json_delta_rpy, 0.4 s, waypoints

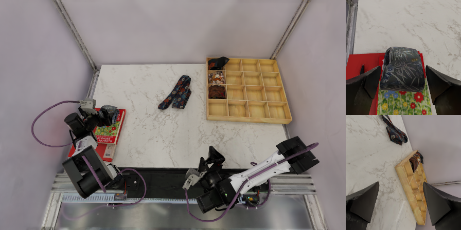R 90 -104 155, 90 42 -14, 31 -36 88, 83. L 321 396 125, 94 -18 -29, -16 -98 8, 84. Camera -165 13 955, 49 3 -87, 1 -100 -3

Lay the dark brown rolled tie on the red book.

{"right": {"position": {"x": 0.1, "y": -0.1, "z": -0.1}, "rotation": {"roll": 0.1, "pitch": -0.1, "yaw": -0.1}, "grip": 1.00}, "left": {"position": {"x": -5.0, "y": -1.3, "z": 66.7}, "rotation": {"roll": -0.5, "pitch": -0.2, "yaw": -0.6}}}
